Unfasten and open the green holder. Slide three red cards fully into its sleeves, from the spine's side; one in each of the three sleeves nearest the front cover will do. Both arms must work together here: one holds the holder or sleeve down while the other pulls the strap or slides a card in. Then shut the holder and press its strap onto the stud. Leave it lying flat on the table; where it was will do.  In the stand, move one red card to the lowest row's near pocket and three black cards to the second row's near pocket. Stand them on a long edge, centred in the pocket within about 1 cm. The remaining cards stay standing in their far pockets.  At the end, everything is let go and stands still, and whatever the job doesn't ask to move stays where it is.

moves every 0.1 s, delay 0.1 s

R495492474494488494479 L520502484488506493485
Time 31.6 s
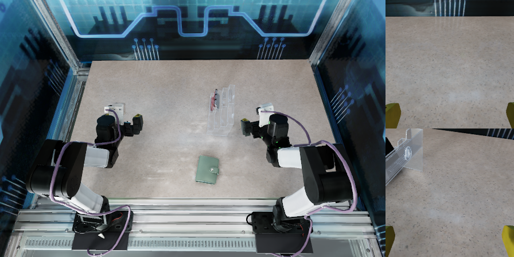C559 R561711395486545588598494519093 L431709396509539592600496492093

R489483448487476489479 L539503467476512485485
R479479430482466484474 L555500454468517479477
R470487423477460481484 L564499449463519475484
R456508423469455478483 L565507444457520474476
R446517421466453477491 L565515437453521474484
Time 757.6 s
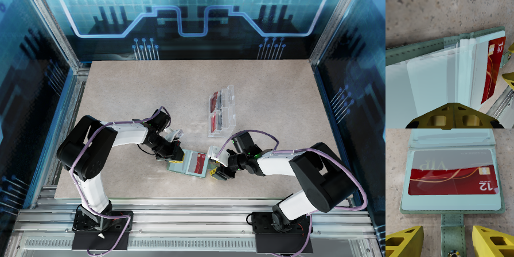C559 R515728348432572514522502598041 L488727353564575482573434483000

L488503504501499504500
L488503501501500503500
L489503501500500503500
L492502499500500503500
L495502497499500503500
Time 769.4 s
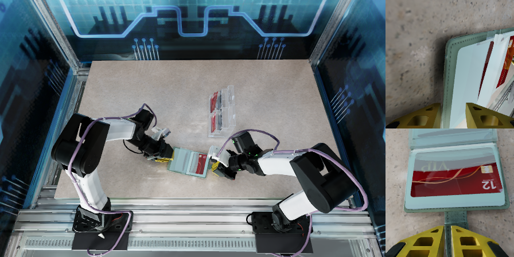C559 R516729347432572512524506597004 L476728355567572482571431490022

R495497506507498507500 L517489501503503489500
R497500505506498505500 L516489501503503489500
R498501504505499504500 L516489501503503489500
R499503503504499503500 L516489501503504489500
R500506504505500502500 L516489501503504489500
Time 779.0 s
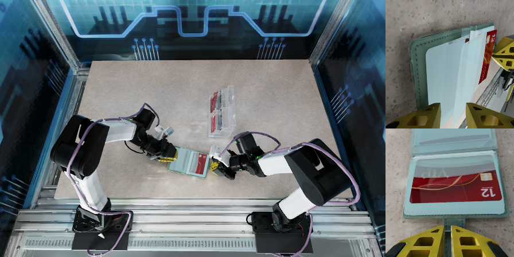C559 R514729348426566512522507597004 L481724354573565480564424488022

R503506499 L510504505
R503506499 L509504505
R503506499 L509504505502500498500
R503506499 L509504505502500498500
R503506499 L508504504
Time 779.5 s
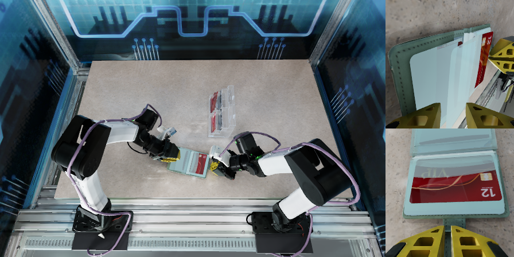C559 R514729348426566512522507597004 L483723354574564480564424488022

R503506499 L506505504
R503506499 L504505504
R503506499 L503505505
R503506499 L503505505
R503506499 L503505505
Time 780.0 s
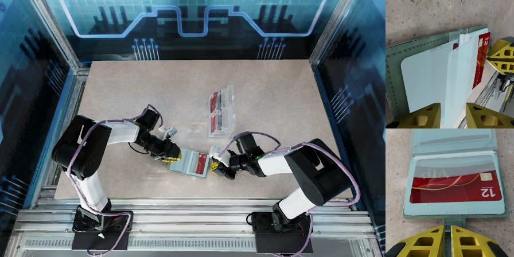C559 R514729348426566512522507597004 L484723354574564480563423488022

R503506499 L503505504
R503506499 L502505502
R503506499 L501504501
R503506499 L501502501
R503506499
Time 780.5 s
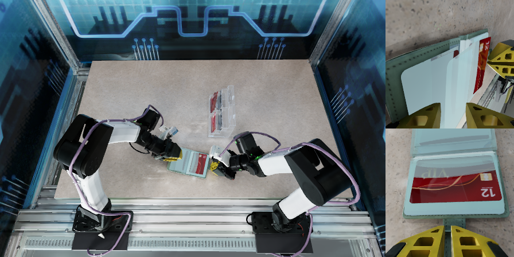C559 R514729348426566512522507597004 L485724355575564481562423487022

R503506499
R503506499
R503506499
R503506499 L499500500499500497500
R503506499 L500500500498500494500
R503506499 L499499500498499491495
R503506499 L499499499498500490495
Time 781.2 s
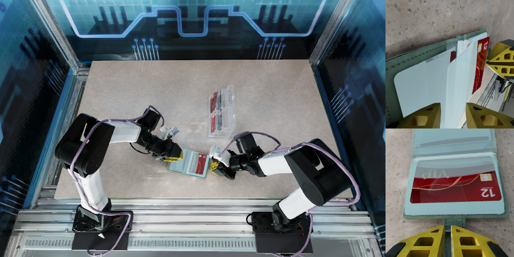C559 R514729348426566512522507597004 L486724355576561480560421487021

R503506499 L498498500498499489493
R503506499 L499497501498500488495
R503506499 L499497501498500488495
R503506499 L499497501498500488500
R503506499 L499497501498500488500
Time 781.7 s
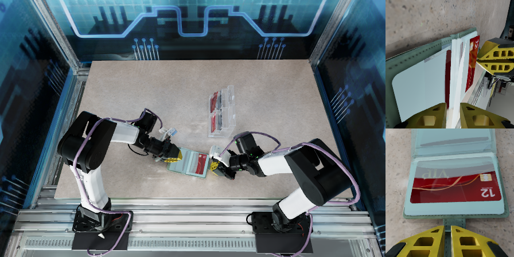C559 R514729348425566512522507597004 L486724354584550478549413491012

R503506499 L498498500498500488500
R503506499 L498499500498500489495
R503506498 L498499500498499489495
R503506498 L498499500499499492495
R503506499 L498498501499499495500
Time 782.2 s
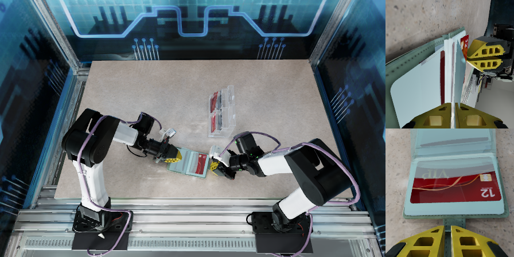C559 R514729348425566512522507597004 L486724354590537477537407492004

R503506498 L498499501
R503506499 L498499501
R503507498 L498498501
R503506498 L498498501498499499505
R503506499 L498499501
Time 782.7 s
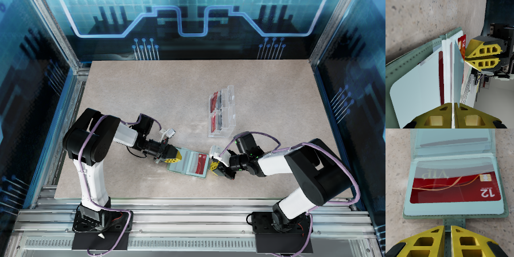C559 R514729348425566512522507597004 L486724354591535477534406492003

R503506498 L498499501
R503506498 L498499501
R503506498
R503507498
R503507498
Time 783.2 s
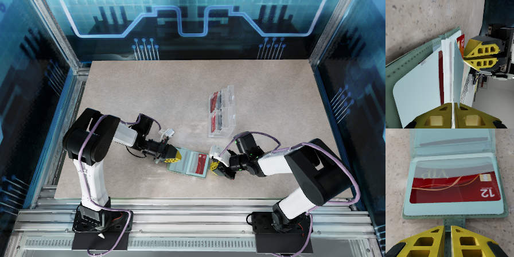C559 R514729348425565512522506597004 L486723354591534477533406493003

R503506499
R503507498 L498500501
R503507498 L497499501
R503506498 L496499502
R503507498 L496499502
R503507498 L496499502
